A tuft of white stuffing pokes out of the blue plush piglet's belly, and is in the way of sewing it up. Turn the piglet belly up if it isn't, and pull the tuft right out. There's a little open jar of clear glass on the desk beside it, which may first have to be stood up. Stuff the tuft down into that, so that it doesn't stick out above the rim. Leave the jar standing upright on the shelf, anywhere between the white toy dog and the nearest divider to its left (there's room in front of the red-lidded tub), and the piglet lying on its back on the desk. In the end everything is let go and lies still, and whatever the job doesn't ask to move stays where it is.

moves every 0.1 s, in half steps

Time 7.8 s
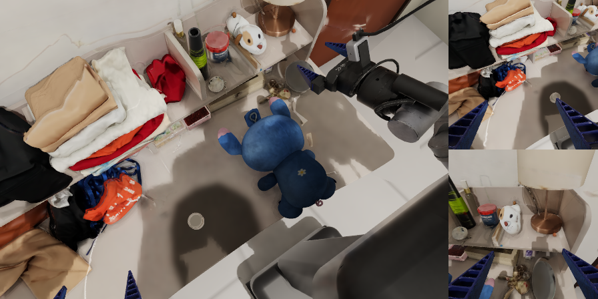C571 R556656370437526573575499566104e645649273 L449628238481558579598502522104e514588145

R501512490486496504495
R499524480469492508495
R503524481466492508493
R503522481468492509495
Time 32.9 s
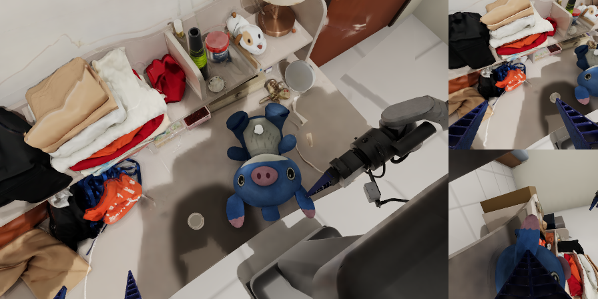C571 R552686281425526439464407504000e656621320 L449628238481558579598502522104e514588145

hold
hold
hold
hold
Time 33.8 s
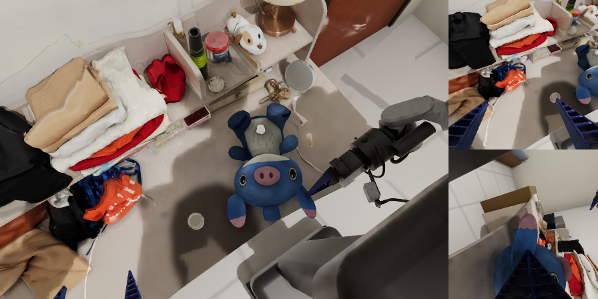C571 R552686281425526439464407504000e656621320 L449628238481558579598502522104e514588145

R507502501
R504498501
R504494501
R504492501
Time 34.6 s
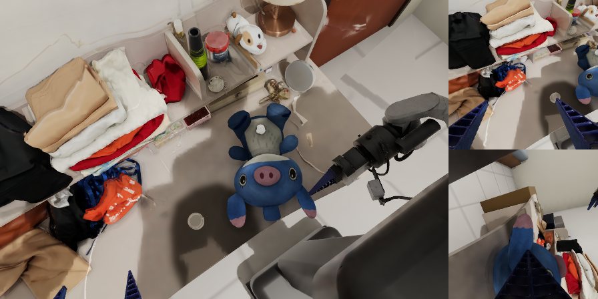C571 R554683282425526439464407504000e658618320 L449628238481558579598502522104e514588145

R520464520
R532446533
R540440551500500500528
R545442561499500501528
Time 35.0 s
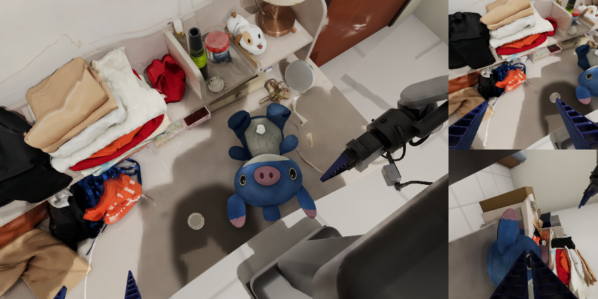C571 R560673291425525439465407505017e662608322 L449628238481558579598502522104e514588145

R550444573500500500540
R553446579501500499535
R531470549503500500523
R510494516503500500507
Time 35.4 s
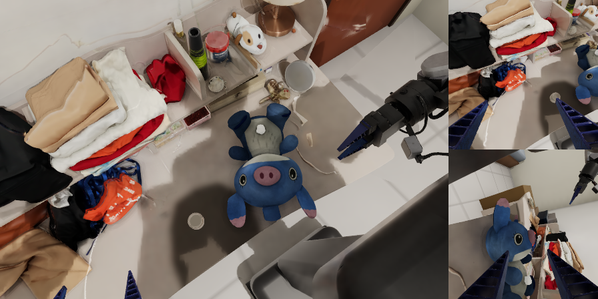C571 R568665303425526440465407504059e665598323 L449628238481558579598502522104e514588145

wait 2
L500502500e500502500
L500506503503500497500e497510500
L501514508504500496500e493524502
L502520513507500493500e489536504
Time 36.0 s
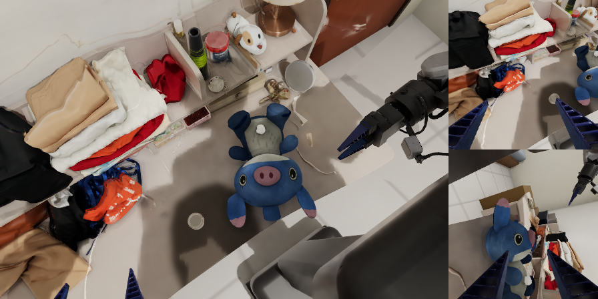C571 R568665302425526439465407504060e665598323 L449630239482557580598500522104e513591146

L506526521509502490500e486546507
L507534528509504487500e481556510
L511540536510506485500e477564517
L517542547512506484500e474570523
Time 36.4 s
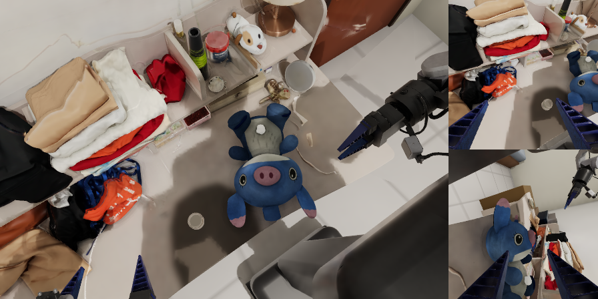C571 R568665302425526439465407504060e665598323 L451637246490553584598489519104e509603149

L523548558512510481500e471576530
L533548572512514481500e464580540
L541548584510516480500e461580551
L553548595510522480500e455578559
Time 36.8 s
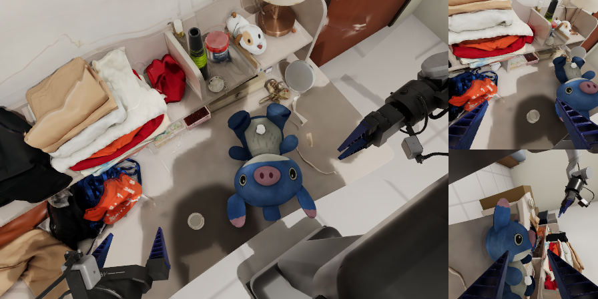C571 R568665302425526439465407504060e665598323 L458647261506547588596475507104e501618157

L563544607509526481500e452576572
L575540612506530481500e451572582
L587532617503534484500e448564592
L595528616499538489500e448554601
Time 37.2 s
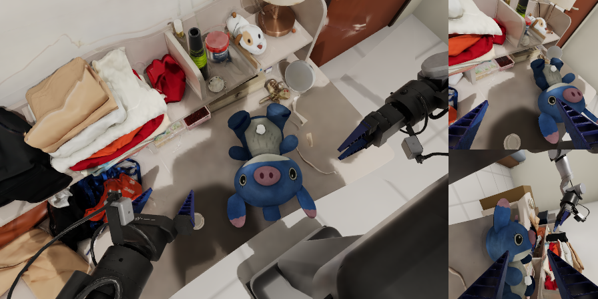C571 R568665302425526439465407504060e665598323 L474655283531543585592463485104e491632175

L606522612497540495500e450544608
L610518605496542499500e453532613
L614514595495544503500e455520618
L610512584491544510500e459508622
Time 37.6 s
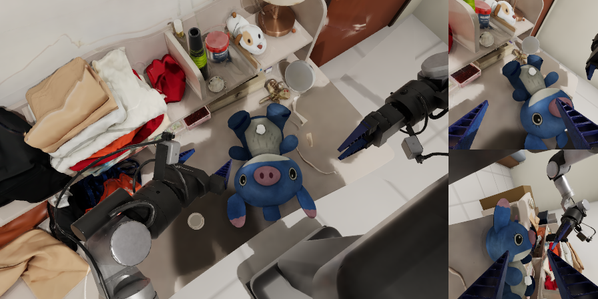C571 R568665302425526439465407504060e665598323 L496660304554547570584463460104e482638197

L607512573488542516500e464496623
L597512562487540521500e469486620
L585514549489540525500e474476614
L571514541489536530500e480468608
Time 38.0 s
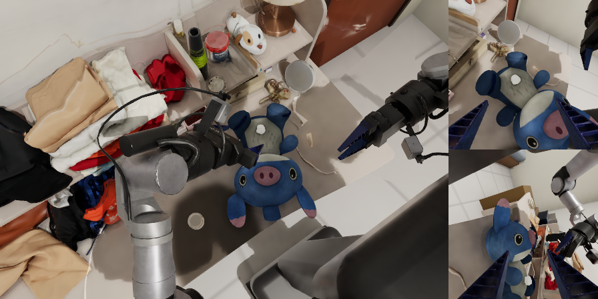C571 R568665302425526439465407504060e665598323 L515663315562562549575471441104e476635221

L556516533489532533500e486462600
L541512529491528535500e491458591
L527514524489524536500e495454584
L516510522492520536500e499454574
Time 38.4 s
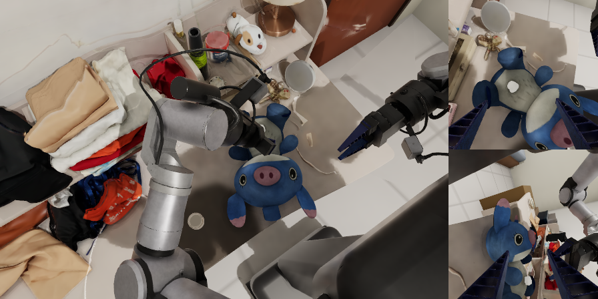C571 R568665302425526439464407504060e665598323 L522666321551579533569485429104e474626239

L504508520494516534500e501456562
L497504516496512531500e503460551
L494502513497510527500e504466541
L492502512497508521500e503472532
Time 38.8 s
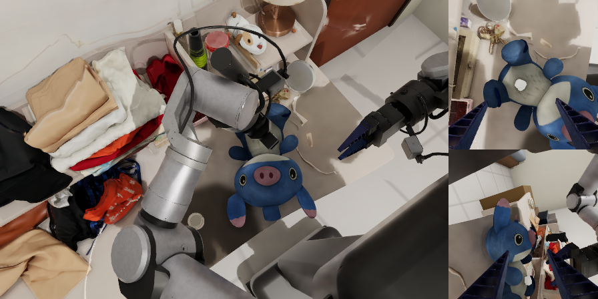C571 R568665302425526439464407504060e665598323 L521666324536589527564497423104e475619249

L494500510500506516500e503478524
L495500506499502510500e502488513
Le500496506
hold
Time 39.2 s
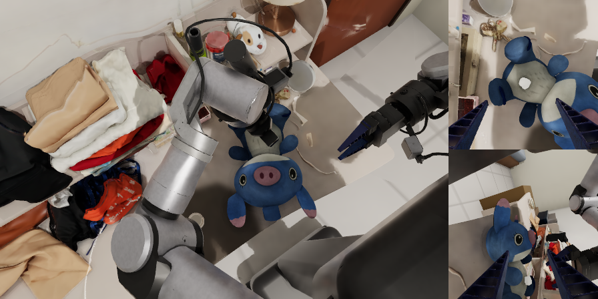C571 R568665302425526439464407504060e665598323 L520666325531591526563500422104e475616252

hold
hold
hold
L503512497500500500460
L507524495500502500460
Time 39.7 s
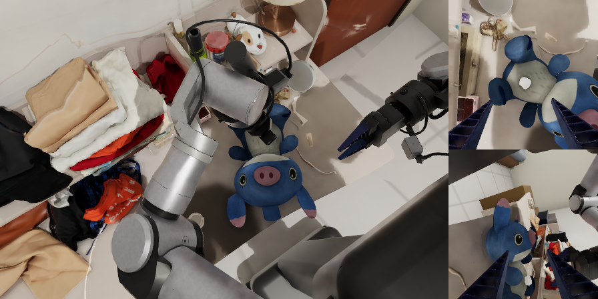C571 R568665302425526439464407504060e665598323 L520668325531592526563501422081e475617251

L508520494500502500460
L507516498500500500467
L509518502501500499479
L509524502500500497492
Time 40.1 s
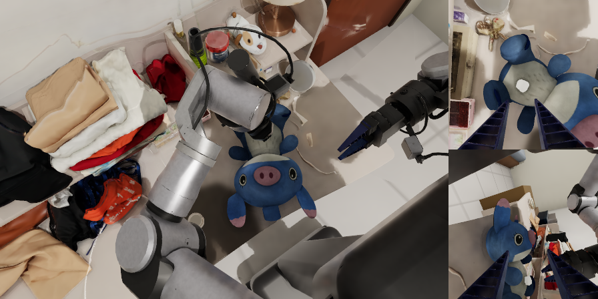C571 R568665302425526439464407504060e665598323 L522672325531591526563501422040e476619251

L504518501
L506514502
L507514504
L507516504
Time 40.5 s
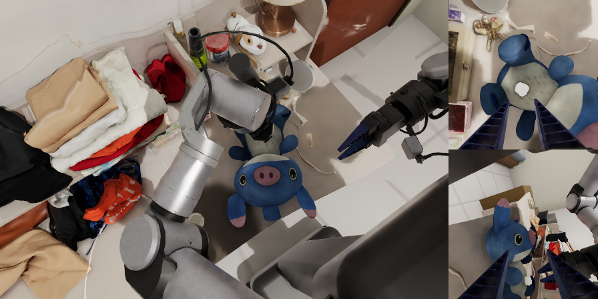C571 R568665302425526439464407504060e665598323 L523675325532591526563500422039e477620251

L504516504
L504514504
L503512503
L504510501
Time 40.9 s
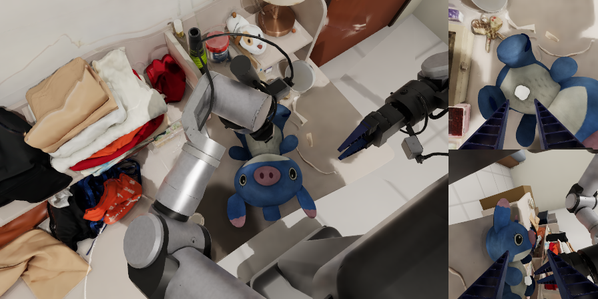C571 R568665302425526439464407504060e665598323 L524677326532591526563500422039e478621251

L503508500
L504508501
L503508503
L503508503
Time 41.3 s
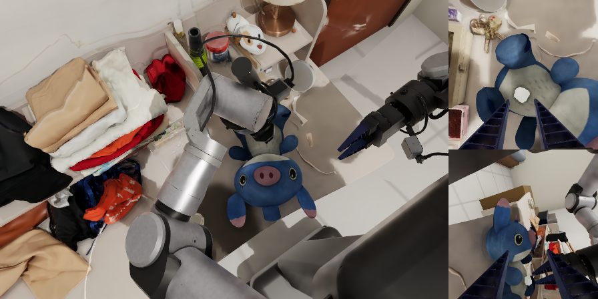C571 R568665302425526439464407504060e665598323 L524679326532591526563500422039e479622251

L503508503
L503508503
L504508501
L501506501
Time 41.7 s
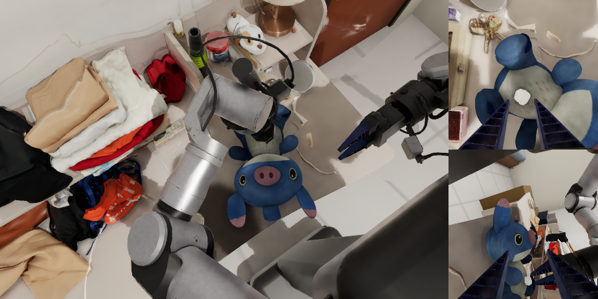C571 R568665302425526439464407504060e665598323 L525680327532591526563500422039e479622252

L504506501
L503508503
L504508501
L501508501
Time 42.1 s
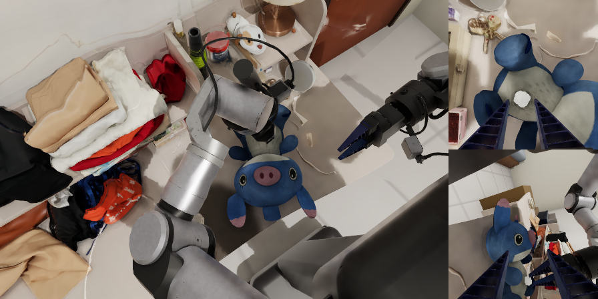C571 R568665302425526439464407504060e665598323 L525681327532591526563500422039e480623252

L503508503
L501506501
hold
hold
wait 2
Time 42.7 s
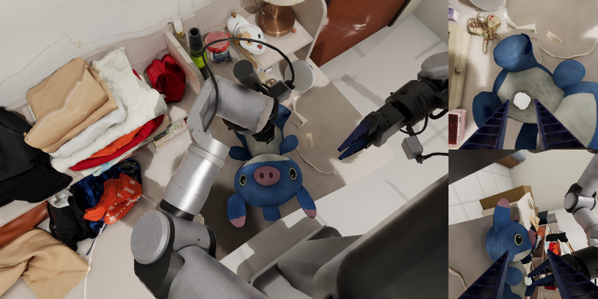C571 R568665302425526439464407504060e665598323 L525682327532591526563500422039e480623252

L500500500500500500461
L500500500500500500461
L500500500500500500475
L500500500500500500485
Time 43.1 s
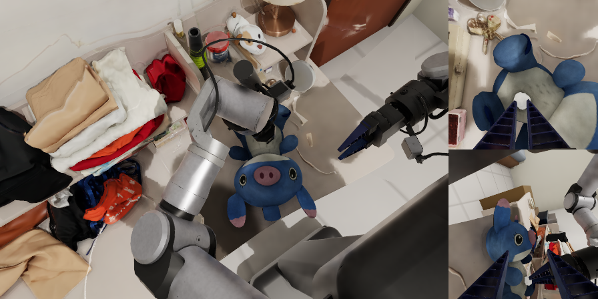C571 R568665302425526439464407504060e665598323 L525682327532591526563500422016e480623252

L500500500500500500485
L500500500500500500485
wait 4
L499484501
L497466503
L492448501
L486442498
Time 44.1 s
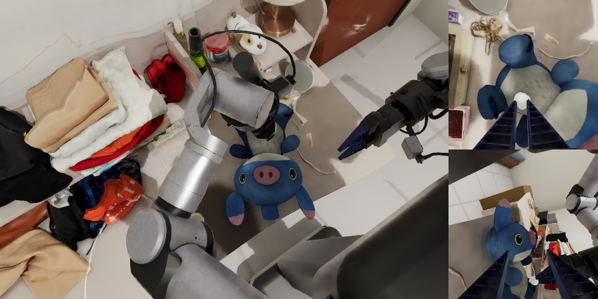C571 R568665302425526439464407504060e665598323 L524675327532591525563499422016e478620252

L471426485
L459410471
L471440485
L491480498
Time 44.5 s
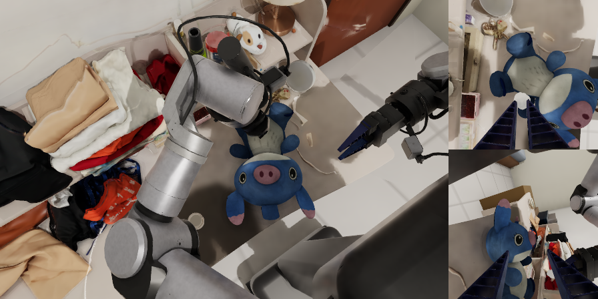C571 R568665302425526439464407504060e665598323 L519663324532591526563500422016e473615250

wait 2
L499502499e498502496
L489510498503494497490e493508483
L473524497505484494490e483518461
L454538494506476490490e478524440
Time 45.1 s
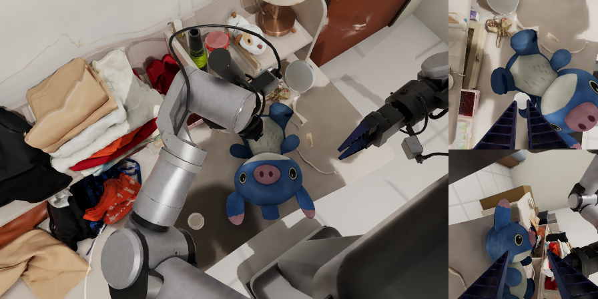C571 R568665302425526439464407504060e665598323 L515666323533589530568500427016e471617245

L444548488508470488490e477528423
L429558477509464490490e476528407
L423562467511464491490e479524391
L415564451511462491490e483516381
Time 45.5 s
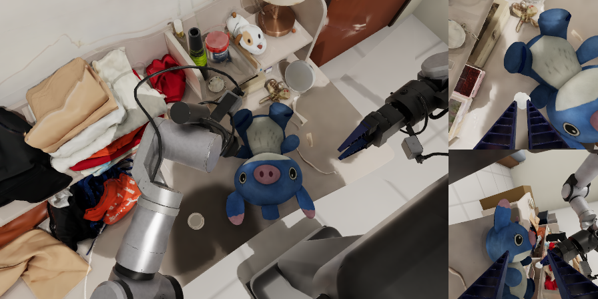C571 R568665302425526439464407504060e665598323 L500678319530584545585499447016e467622225

L415562436511462494490e489506373
L416558420510464498490e495492370
L425550410510470498490e499478374
L436542403508474499490e504466381
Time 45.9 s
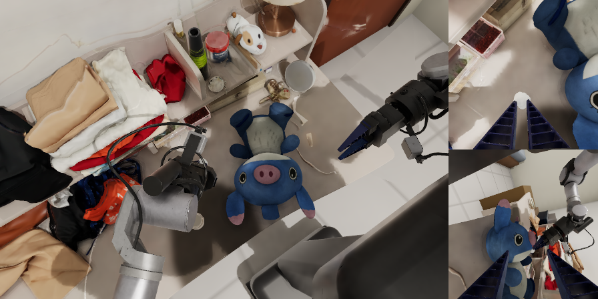C571 R568665302425526439464407504060e665598323 L484689303519579558595500469016e466619200

L450534400507478501490e509454393
L468522400507484501490e511446406
L483514405504488501490e512440420
L498508415503492500490e510440437
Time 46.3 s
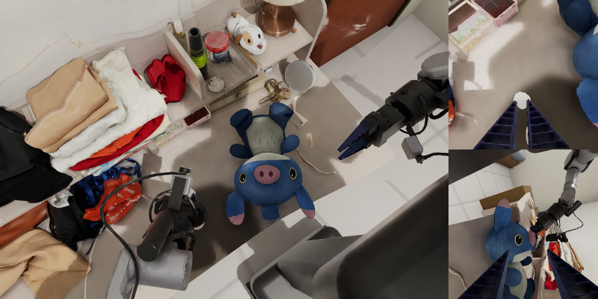C571 R568665302425526439464407504060e665598323 L477693283511576563598502480016e468609182

L510502426504496498490e508440451
L514498435503498497490e508446464
L518496449501500496490e506456476
L516494466e503468484
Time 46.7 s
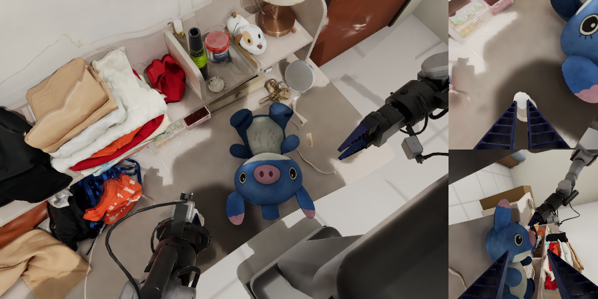C571 R568665302425526439464407504060e665598323 L480693271512575565598501481016e469599175

L509496481e502480491
L505496494e500492497
hold
hold
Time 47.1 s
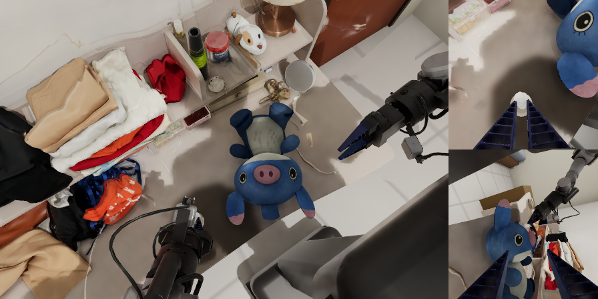C571 R568665302425526439464407504060e665598323 L481693270512575565598500481016e470597174

hold
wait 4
L499506499
L497510497
L498514496
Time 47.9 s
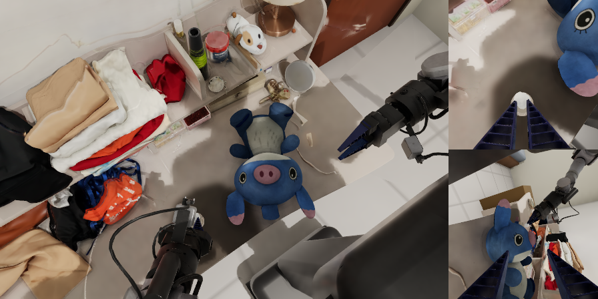C571 R568665302425526439464407504060e665598323 L481694269512575565598501481016e470597174

L500512497
L498510496
L497510497
L499510499
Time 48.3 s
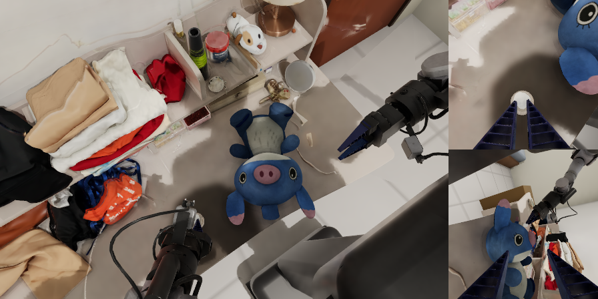C571 R568665302425526439464407504060e665598323 L480695269512575565598501481016e470598174

L499508499
L499508499
L499506499
L500506500
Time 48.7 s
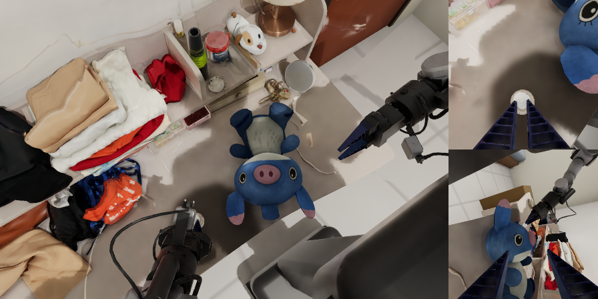C571 R568665302425526439464407504060e665598323 L480697269512575565598501481016e470599174

L500508500
L500508500
L500508500
L500508500
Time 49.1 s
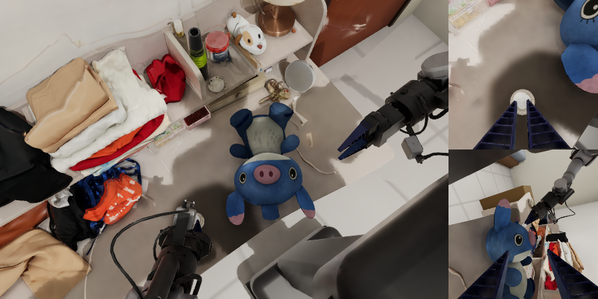C571 R568665302425526439464407504060e665598323 L480698269512575565598501481016e470600174

L500508500
L500508500
L500506500
L500504500501500499540
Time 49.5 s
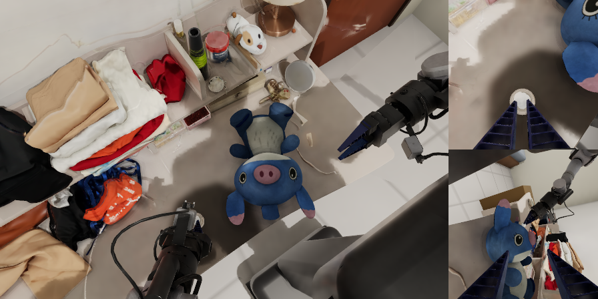C571 R568665302425526439464407504060e665598323 L480699269512575565598501481020e470601174

L501502501501500499540
L499504499500500500534
L499502499500500500514
hold
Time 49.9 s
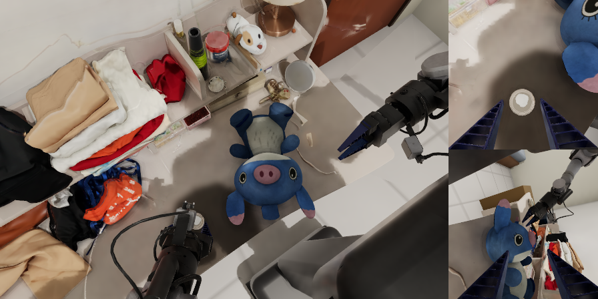C571 R568665302425526439464407504060e665598323 L480699269513574566598500481057e470601175

hold
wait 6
L501506501
L500512503
L502514504
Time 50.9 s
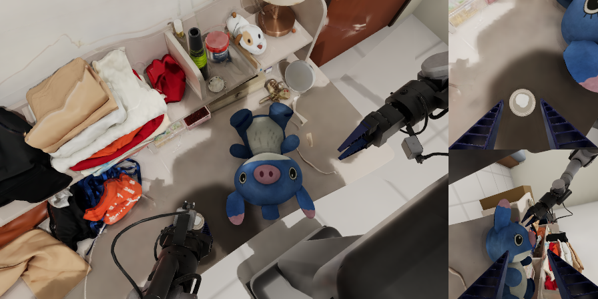C571 R568665302425526439464407504060e665598323 L480700269512574566598500481057e470602175

L500514503
L501512501
L501510501
L502508504
